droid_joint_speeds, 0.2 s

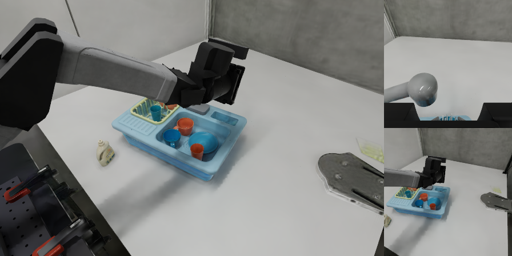R joints -14 144 113 11 -26 -6, 671 -101 216, 93 21 -31, 20 -98 -4, 26. Camera 214 -394 568, 53 51 -68, 70 -72 0

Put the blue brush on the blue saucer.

[-0.05, -0.36, -0.64, -0.05, -0.11, -0.12, 0.80]
